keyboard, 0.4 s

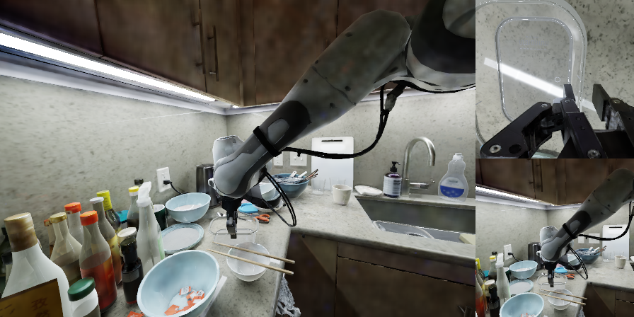R -30 350 537, 2 99 14, -4 14 -99, 26. Camera 571, -1 15 99, 100 5 0

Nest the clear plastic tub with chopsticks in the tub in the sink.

> d1 f1 s1 x1
